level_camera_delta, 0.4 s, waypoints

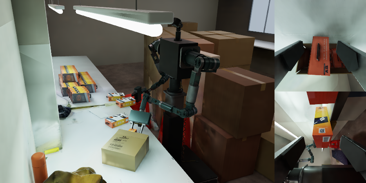R -44 894 2266, -45 0 -89, 0 100 0, 67. L -10 865 1524, -26 72 -65, 93 0 -37, 64. Camera 921, 0 34 94, 100 0 0

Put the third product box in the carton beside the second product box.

R505499488500499500501 L499502498500500500460
